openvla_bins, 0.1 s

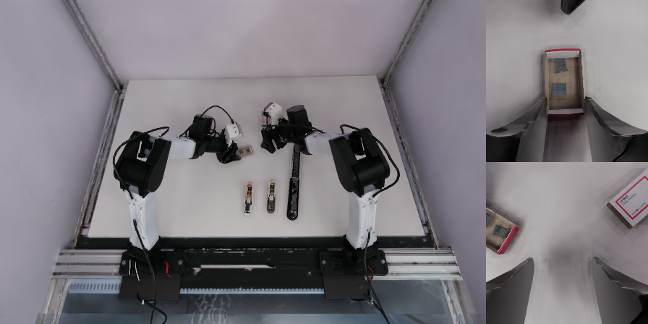R 97 -88 1101, -63 -16 76, 65 -65 39, 55. L -23 -37 1095, 84 4 54, 27 83 -48, 35. Camera 957, -3 -49 -87

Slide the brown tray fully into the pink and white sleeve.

128 124 130 128 135 141 163 128 128 128 128 128 128 96
